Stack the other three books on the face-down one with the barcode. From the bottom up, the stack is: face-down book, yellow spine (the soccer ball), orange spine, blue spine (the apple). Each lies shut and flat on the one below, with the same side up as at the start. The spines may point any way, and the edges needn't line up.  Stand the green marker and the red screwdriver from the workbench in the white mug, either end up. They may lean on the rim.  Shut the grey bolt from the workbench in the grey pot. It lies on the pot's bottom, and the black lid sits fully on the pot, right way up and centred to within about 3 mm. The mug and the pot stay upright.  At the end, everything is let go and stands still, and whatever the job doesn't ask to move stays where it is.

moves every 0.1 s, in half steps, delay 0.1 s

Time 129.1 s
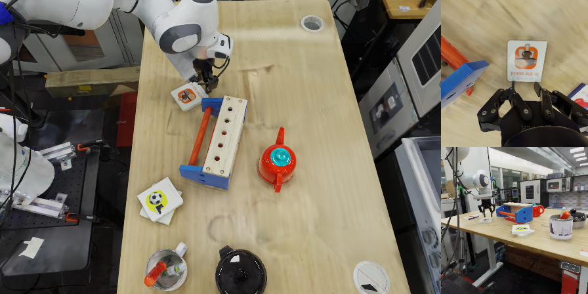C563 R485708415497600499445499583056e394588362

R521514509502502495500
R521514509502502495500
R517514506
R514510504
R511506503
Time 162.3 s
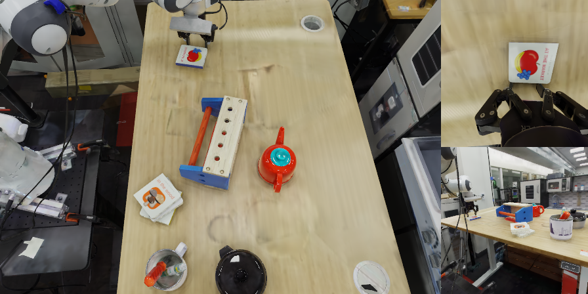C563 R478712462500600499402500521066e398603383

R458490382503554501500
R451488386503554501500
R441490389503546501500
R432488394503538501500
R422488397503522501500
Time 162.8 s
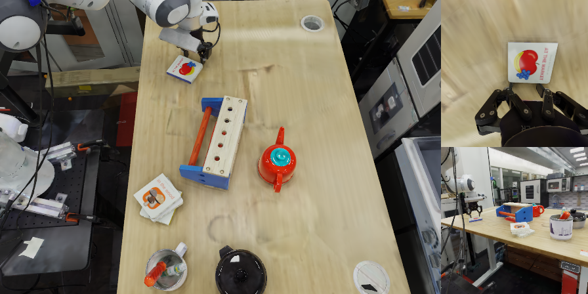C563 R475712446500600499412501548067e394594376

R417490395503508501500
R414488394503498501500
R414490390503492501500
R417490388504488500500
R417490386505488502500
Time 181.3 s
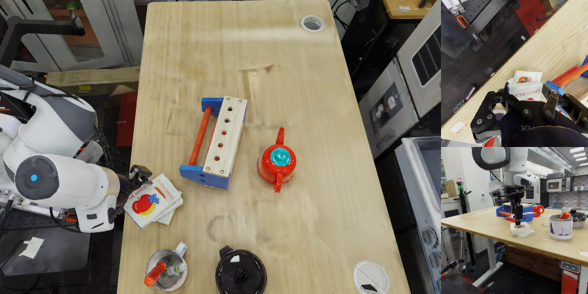C563 R447692314520595523563469571086e341568338

R512540514
R517542514
R518544513
R517536506
R518532504
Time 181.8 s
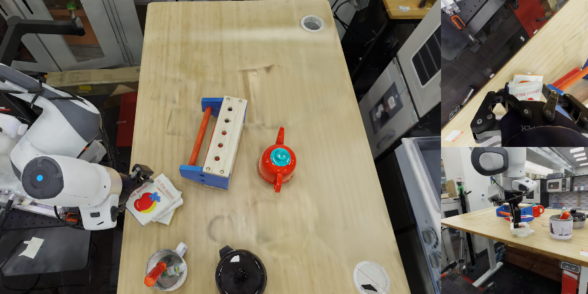C563 R447697316520595524563468570086e343568337

R518528504
R518526504
R519528505
R519528505
R518526504
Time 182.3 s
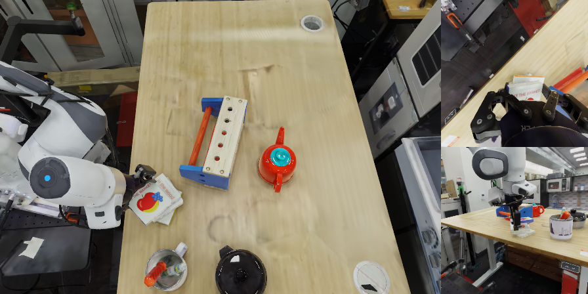C563 R448700317520595524564468570086e346568337

R517522502
R516518500
R515514498
R515512498
R515510498
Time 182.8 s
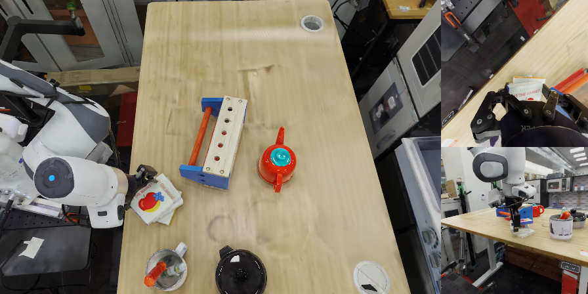C563 R448701318520595524564469571086e348568337

R515510498
R513510499
R511508499
R509504500
R506500499
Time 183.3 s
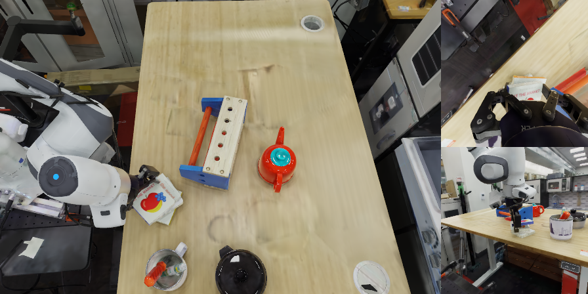C563 R449703318520595523563469571086e350568337

hold
hold
hold
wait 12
R496500500
R496500500500500500514
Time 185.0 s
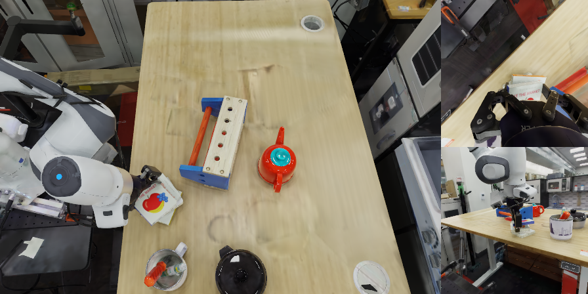C563 R450703318520595523563470571086e351568336

R496500500
hold
hold
hold
hold
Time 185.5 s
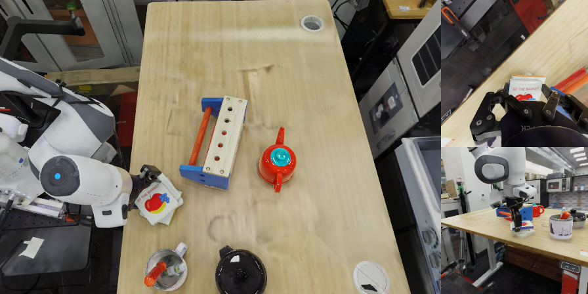C563 R450702318520595523563469571089e350568337

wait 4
R498484496
R493468492
R488440486
R484414484499500503500
R485392485493502508500
R489380488488502511500
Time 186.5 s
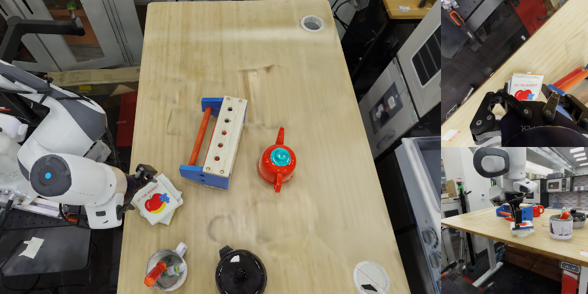C563 R448696316519595523563470572089e344568338

R492382490484502513500
R495392491484502516500
R495410491485502515500
R497426490487502514500
R501454490490502510500
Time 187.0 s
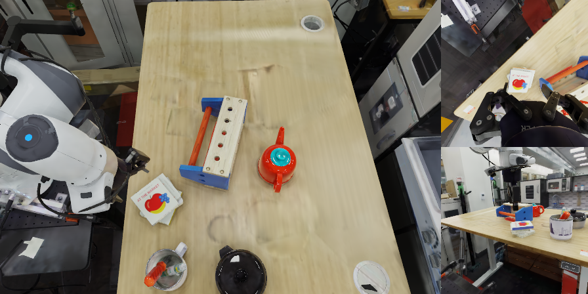C563 R446676315513598515564480574089e332569343

R501476490493504508500
R502490492497504506500
R502496492498502505500
R503496494
R503496494
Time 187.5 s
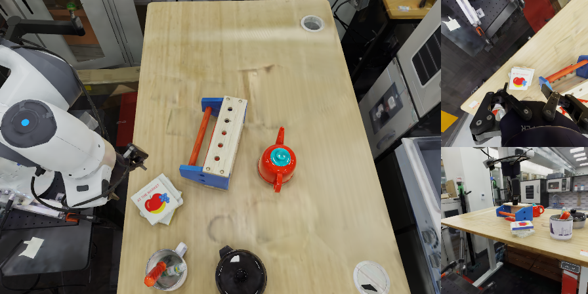C563 R446672315512599513565483574089e330569344

R506496494
R506498494
R505502497
R504504500
R503504501
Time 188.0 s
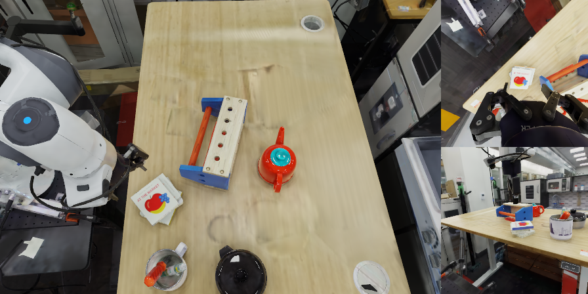C563 R446671314510599512566485574089e331569344

hold
hold
hold
hold
hold
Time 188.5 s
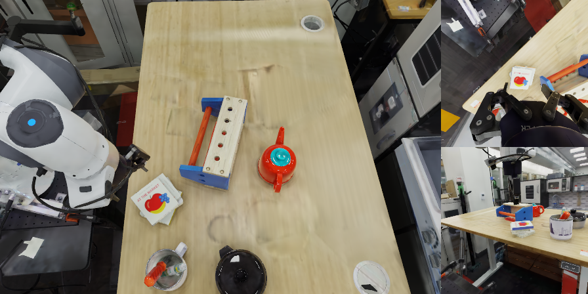C563 R447672314509599512566485574089e332569343

hold
hold
hold
hold
hold
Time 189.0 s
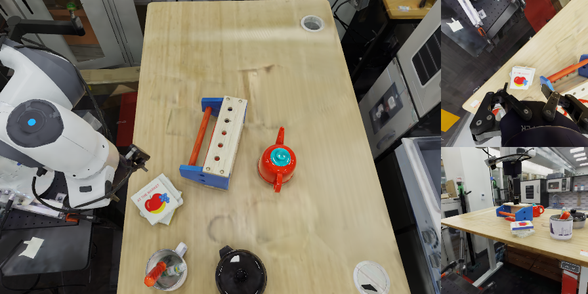C563 R447672314509599512566485574089e332569343

hold
hold
hold
hold
hold
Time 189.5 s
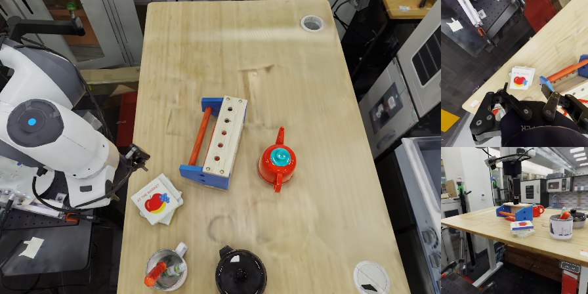C563 R447672314509599512565485574089e332569343

done
